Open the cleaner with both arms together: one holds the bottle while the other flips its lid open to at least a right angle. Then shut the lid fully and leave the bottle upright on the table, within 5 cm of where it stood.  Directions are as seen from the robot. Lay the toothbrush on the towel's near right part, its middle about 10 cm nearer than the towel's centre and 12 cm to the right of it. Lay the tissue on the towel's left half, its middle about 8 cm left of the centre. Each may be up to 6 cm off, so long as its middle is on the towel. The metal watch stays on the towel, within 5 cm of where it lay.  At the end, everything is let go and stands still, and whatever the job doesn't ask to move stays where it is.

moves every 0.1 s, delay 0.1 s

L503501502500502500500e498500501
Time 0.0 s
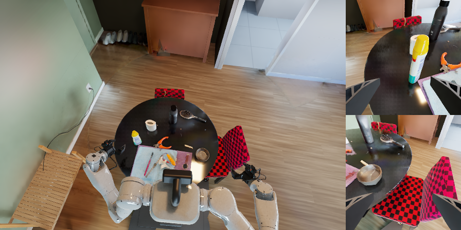C559 R619811334475560576595500530089e607741217 L414811375536558573590499456090e434799267

L510504509502506498500e494499506
L519508517504512496500e489497511
L525512522505516495500e483496517
L527514523505519495500e479493521
L526516522506519494500e476491523
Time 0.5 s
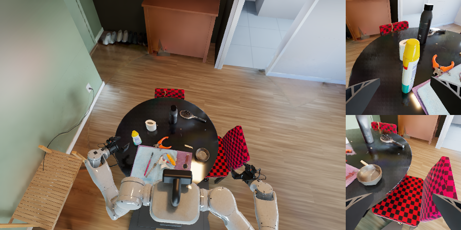C559 R619811334475560576595500530089e607741217 L423815381553551568580498440090e429797271

L521516520506517494500e475489524
L514517517505514494500e476487524
L506516514505511495500e477486523
L498515510505508496500e479485520
L492513507504505498500e483486517
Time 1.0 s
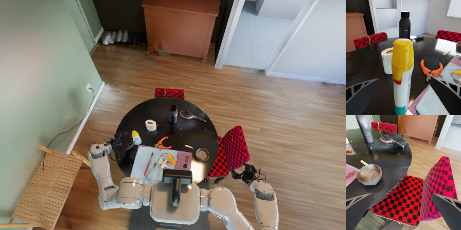C559 R619811334475560576595500530089e607741217 L431823389574537556561498421090e418792282

L490510505502503499500e487489513
L493505504e492493508
L497501502e497497503
hold
hold
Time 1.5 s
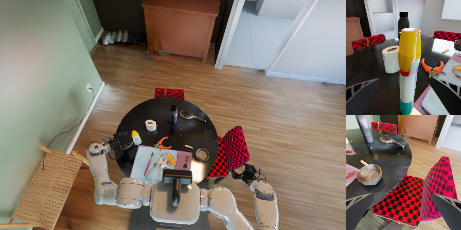C559 R619811334475560576595500530089e607741217 L428826391577534554558499418090e413788287

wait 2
L504501502501502499500
L507502503502505498500
L508502504501505498500
L508501505501504498500e492491512
L507502504501504498500e490489511
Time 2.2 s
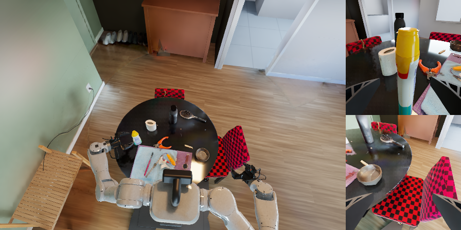C559 R619811334475560576595500530089e607741217 L431827392581531550553500415090e414787291

L504505502500504500500
L504502503501504499480
L505501503501504499480
L505501503500503499489e495492509
L505501503500502499500e493491508
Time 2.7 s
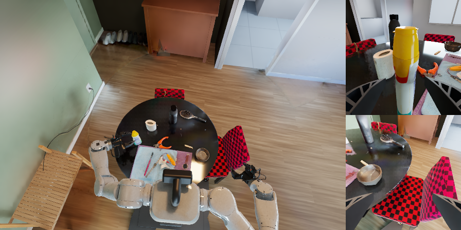C559 R619811334475560576595500530089e607741217 L434828393585529545547500412071e412784297

L502503501500503500500
L503502502
L504500503501502499500
L505501502501503499500
L505502503500503499500e497492512
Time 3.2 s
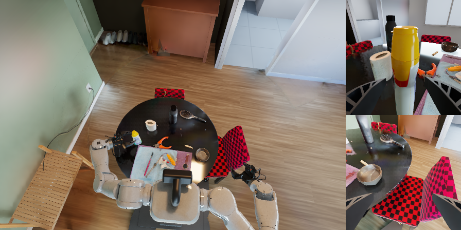C559 R619811334475560576595500530089e607741217 L436829394587528541543500410071e411782301

L505501503500503499500e496491511
L502502501
L502500502501501499479
L503501502501500499479
L503501502500500500460
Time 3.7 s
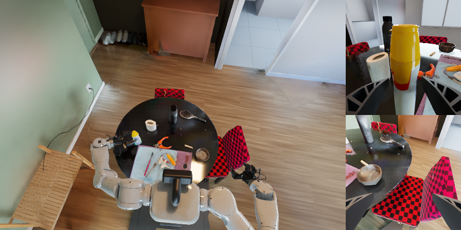C559 R619811334475560576595500530089e607741217 L437829395589526538540500408057e411780305

L502500500500500500464e496496499
L501501499500500500477e496496499
L500501499500501501480
L500500500499500500480
L500500500499500500480
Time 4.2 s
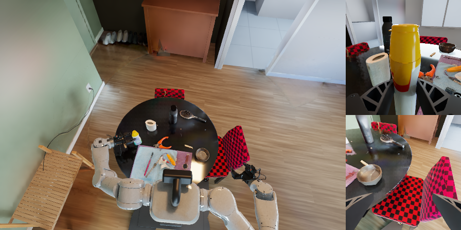C559 R619811334475560576595500530089e607741217 L438829395589526538539500408036e410779305

hold
hold
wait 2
R484487509500498500460
R468474518500497500460
R459466523501495500460
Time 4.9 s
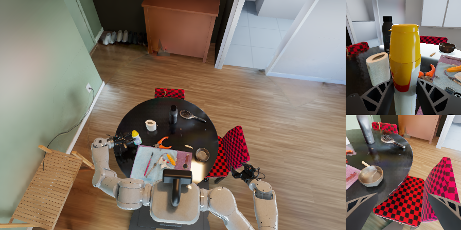C559 R615808336475560576595501531066e608741218 L438829395589526538540500408036e410779305

R459466522501495500460
R459465523501495499460
R459464523502494499473
R458464523502494500492
R459465523501495500500
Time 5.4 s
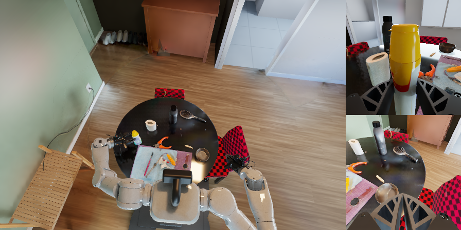C559 R595792347469560574593501538000e612742222 L438829395589526538540500408036e410779305

R459465523502495499500
R459465523502494499500
R458465522501494499500
R459465522502494499500
R459465522502495499500
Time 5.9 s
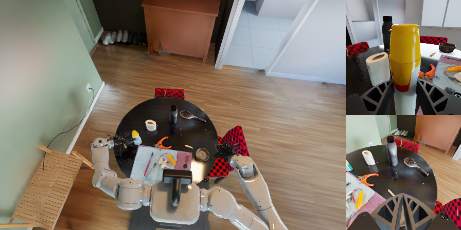C559 R575775358463560571589502545000e624744239 L438829395589526538540500408036e410779305

R459466521502495499500
R458466521502494499500e518476559
R460466522501495499500e512472561
R476480514501497499500
R491493505
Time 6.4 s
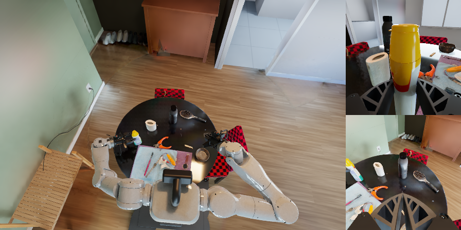C559 R556759369458559569586501551000e633736265 L438829395589526538540500408036e410779305

hold
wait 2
R500500502e500499503
R499502507500500499500e500497508
R497505513e500494516
R495507520500500498500e500492525
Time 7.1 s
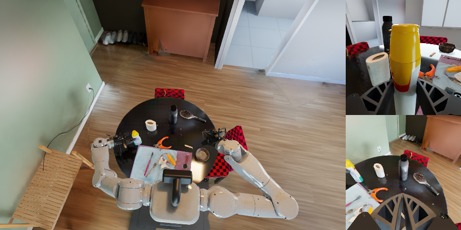C559 R555759371458559569585500552000e633735271 L438829395589526538540500408036e410779305

R492511526500500497500e499491533
R487515530500499496500e496491541
R481520533500499496500e493493547
R475523536500499497500e488495552
R468527537500498497500e482499556
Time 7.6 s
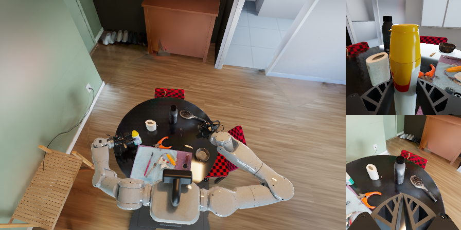C559 R549765386461560570585494552000e631731289 L438829395589526538540500408036e410779305

R461532537500498497500e476504559
R452536534500498497500e469509560
R444539530501498498500e463514559
R437542523501497499500e457519555
R431544516501497499500e451524550
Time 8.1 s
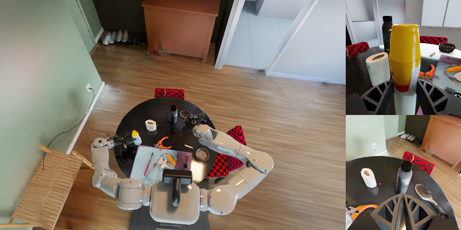C559 R527781405462559571584489553000e617735317 L438829395589526538540500408036e410779305

R425543509501497500500e446527544
R421542500501497502500e442530536
R419539492502497503500e440532528
R419535484501497503500e439532520
R420530478501497504500e439530513
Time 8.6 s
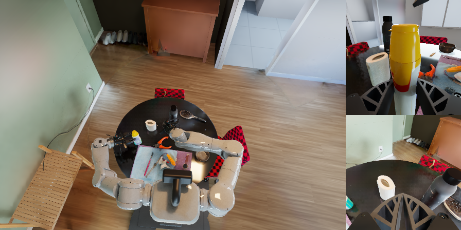C559 R489801408458556572582490556000e589749336 L438829395589526538540500408036e410779305

R423523473501498505500e441528506
R429519469501498505500e444525500
R435513468501498505500e449521496
R444509469500499505500e455518493
R452505472500499505500e462514492
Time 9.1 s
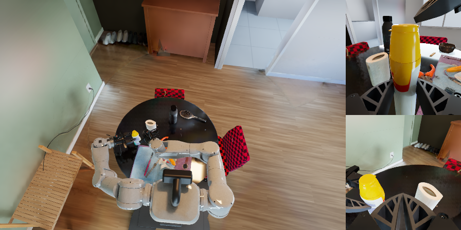C559 R453810395452550572582496558000e562761339 L438829395589526538540500408036e410779305

R462502477500499504500e469510492
R473501482e477507493
R485500489500500501500e487504496
R494500496e494501498
hold
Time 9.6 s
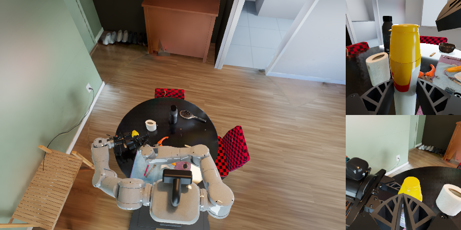C559 R439811386449547572581500558000e550766336 L438829395589526538540500408036e410779305

hold
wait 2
R498502505
R497503511
R498502511
R498499510
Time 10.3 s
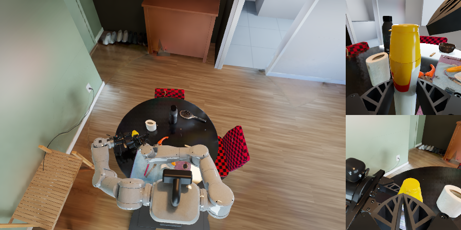C559 R438812388449547572581500558000e549766336 L438829395589526538540500408036e410779305

R497497510
R498495508
R500494506
R500491507
R501488508
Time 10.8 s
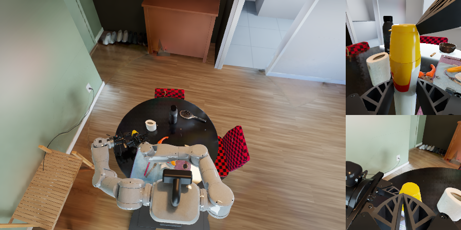C559 R437811390448548571581500559000e547765336 L438829395589526538540500408036e410779305

R501487510
R500488511
R498491510
R498494509
R498495508
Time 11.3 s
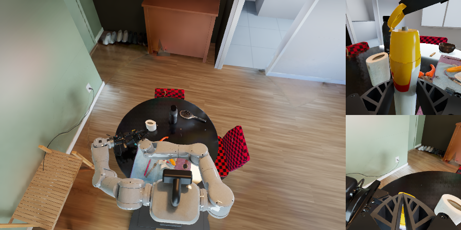C559 R437807395449547572581500558000e547762337 L438829395589526538540500408036e410779305

R499496506
R499497506
R499498507
R499498507
R499498506
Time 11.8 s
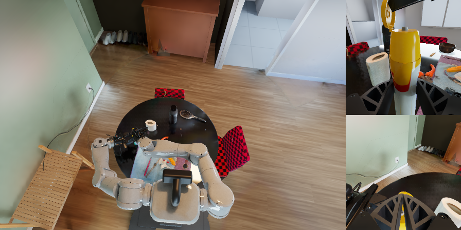C559 R436806398449547572581500558000e546762337 L438829395589526538540500408036e410779305

R498498505
R499497505
R499490504
R500484503
R499487502
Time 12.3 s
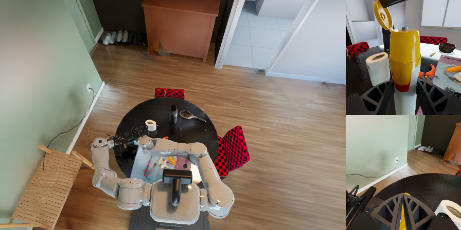C559 R436804400449548572581500558000e545761337 L438829395589526538540500408036e410779305

R500495501
Re501504499
hold
hold
hold
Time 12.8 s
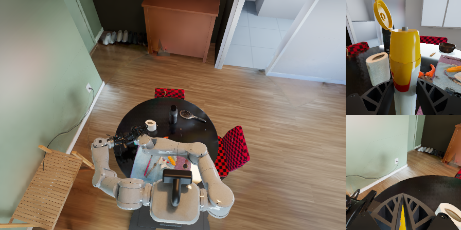C559 R436802400449547572581500558000e545760337 L438829395589526538540500408036e410779305

hold
hold
R498499506
R497499511
R498499513
R498502513
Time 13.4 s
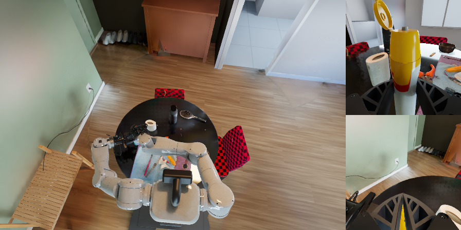C559 R435802402449547572581500558000e544760337 L438829395589526538540500408036e410779305

R497505513
R499507507
R500509501
R501507493
R503504487
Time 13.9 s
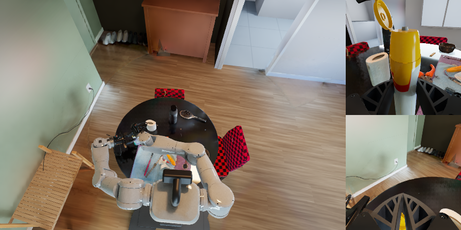C559 R434804406449547572581500558000e542760337 L438829395589526538540500408036e410779305

R503503484
R503505483
R503507486
R503511486
R504513486
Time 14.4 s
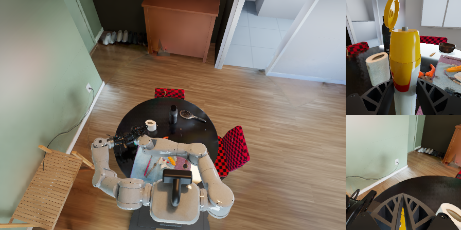C559 R436804400449546572581500558000e545762337 L438829395589526538539500408036e410779305

R502508490
R501508493
R502512493
R502511494
R501507496
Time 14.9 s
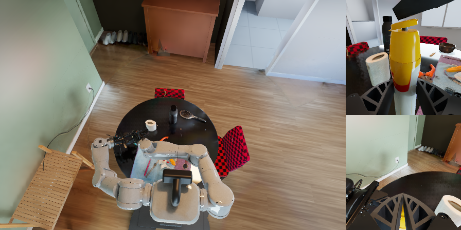C559 R436808395449547572581500558000e546764336 L438829395589526538539500408036e410779305

R501506497
R501506497
R501505497
R502496494
R503487490
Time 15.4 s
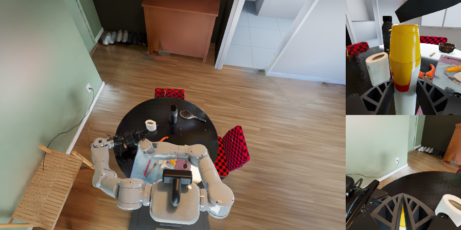C559 R437809395449547572581500558000e547764336 L438829395589526538539500408036e410779305

R502475480500500500532
R501466472501500501532
R498477480500499501523
R498490494500499501505e501503499
R501497502e501504498
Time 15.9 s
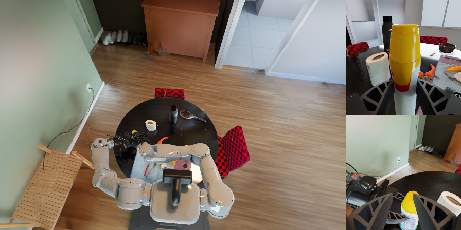C559 R437799385449547572581500558032e549763337 L438829395589526538540499408036e410779305

hold
hold
hold
hold
hold
hold
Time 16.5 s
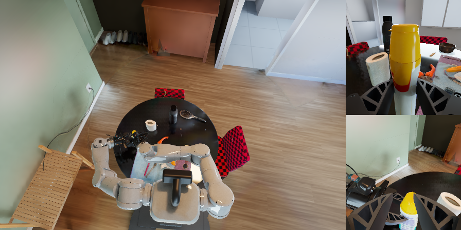C559 R438799386449547572581500558032e549764337 L438829395589526538540499408036e410779305

hold
hold
L500500500501500500527
L500500500501500500527
L500500500500500500521
hold
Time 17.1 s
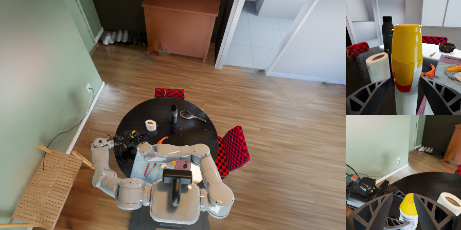C559 R438799386449547572581500558032e549764337 L438829395589526538539500408059e410779305

hold
hold
hold
L490492496499496501528
L480484492498493503528
L472481484497492505517
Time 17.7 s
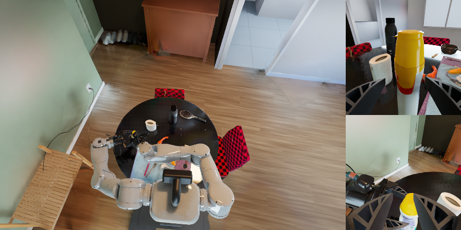C559 R438799386449547572581500558032e549764337 L436826395587527542543500410080e408778301

L470479482497491506500
L476485484497493505500e476472467
L483491486497495504500e483476478
L492498491498498502500
L498501495
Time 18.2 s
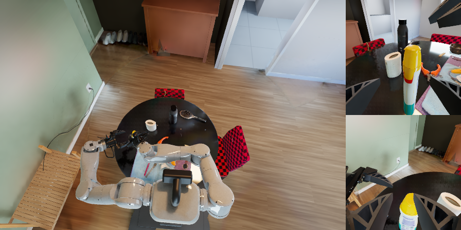C559 R438799386449547572581500558032e549764337 L424817390578534552555500417089e397768286

L501502498
L500501498
hold
hold
hold
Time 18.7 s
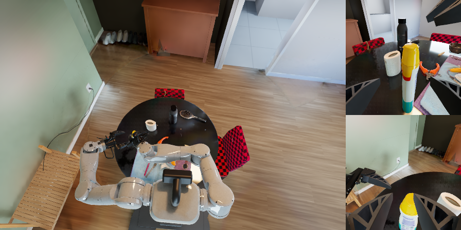C559 R438799386449547572581500558032e549764337 L424818389579534552555500416089e396768285

hold
R501503500499501500500e499501499
R504511499495504500500e498502499
R508523499489508501500e496503498
R511533497485510501500e495504497
R516542494481513500500e495506496
R519548488477516499500e493507495
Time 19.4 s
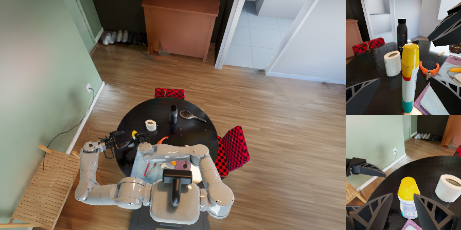C559 R441810384456559568587511547032e548766336 L424818389579534552555500416089e396767285

R521551482474518498500e492507494
R522551476473519497500e492507494
R523549469473519497500e493507494
R523545463473519496500e493507494
R522540459473518494500e493506494
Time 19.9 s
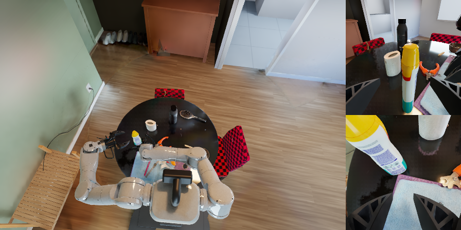C559 R452835371477588542597522507032e545769333 L424818389579534552555500416089e396767285

R518533458474517494500e492505494
R515525460478515495500e494505495
R512518465482512495500e496504496
R509512473486508496500e496503496
R505506484492505498500e497502498
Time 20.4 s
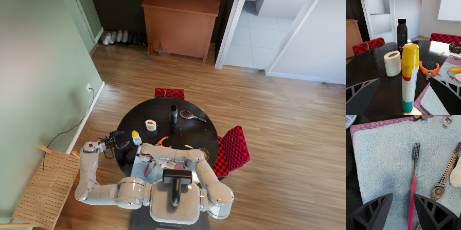C559 R460849350492599507596510475032e542772330 L424818389579534552555500416089e396767285

R502502494497502499500e499501499
hold
hold
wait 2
R502506498499501497500
R504511496499502495500
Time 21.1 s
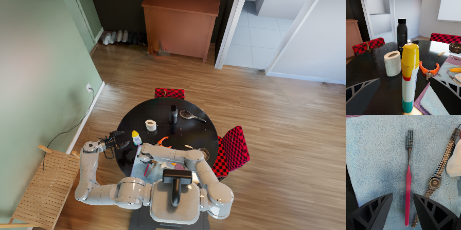C559 R461850348494600502596507472032e541772330 L424818389579534552555500416089e396767285

R504514494498501495500
R504513495498501496500
R502513497e493494501
R501514499e494494501
R502513504
